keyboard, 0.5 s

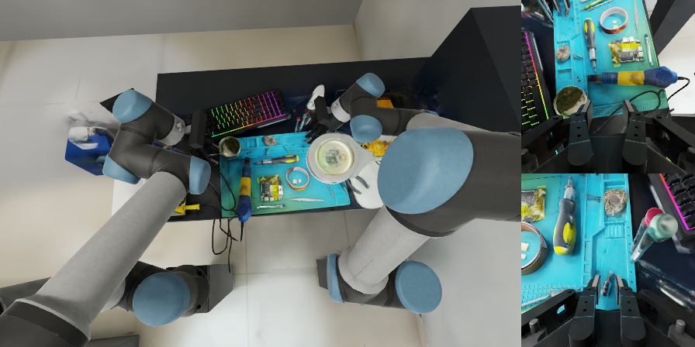R 172 859 437, -47 88 -12, -7 10 99, 20. L -157 721 311, 46 89 -1, -4 0 -100, 40. Camera 898, -1 95 32, 100 2 0

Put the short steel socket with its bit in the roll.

R> a1 f2
